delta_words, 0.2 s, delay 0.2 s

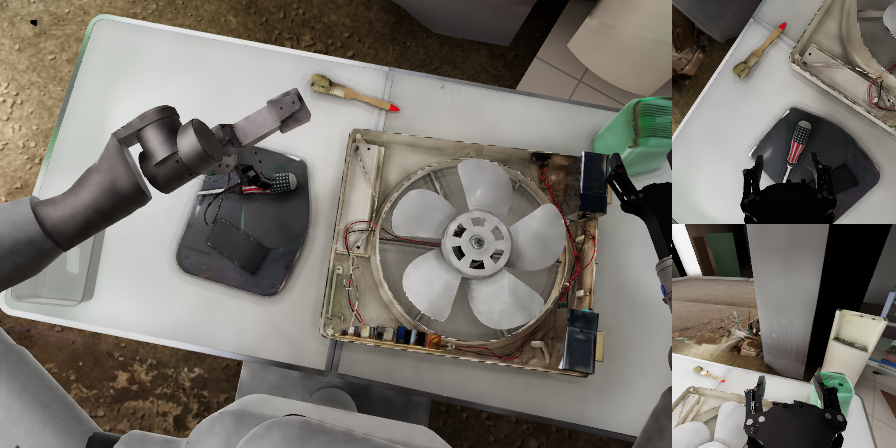R 405 705 233, -7 26 96, 100 1 7, 70. L -131 892 298, 24 93 27, 48 12 -87, 70. Camera 1019, 0 98 21, 100 0 0

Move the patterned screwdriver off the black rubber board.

L right 5 down 17 near 10 tipnear 7 cw 11 tipleft 9
